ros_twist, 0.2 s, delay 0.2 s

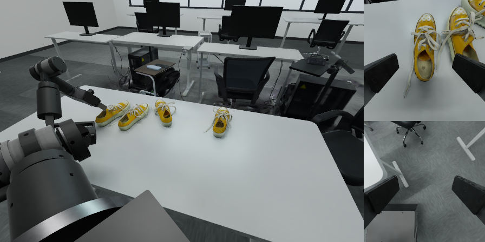R 570 -385 127, 50 0 -86, 0 -100 0, 86. L 299 927 125, 55 23 -80, 38 -93 -1, 86. Base. Head 49 38. Camera 121 58 610, 53 60 -61, 75 -66 0

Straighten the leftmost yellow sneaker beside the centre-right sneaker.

right_twist: {linear: {x: 0.000, y: 0.000, z: 0.000}, angular: {x: 0.00, y: 0.00, z: 0.00}}
right_gripper: {position: 0.086}
left_twist: {linear: {x: 0.027, y: 0.023, z: -0.198}, angular: {x: 0.04, y: -0.20, z: -0.04}}
left_gripper: {position: 0.086}
cmd_vel: {linear: {x: 0.000, y: 0.000}, angular: {z: 0.00}}
head: {pan: 0.00, tilt: 0.00}
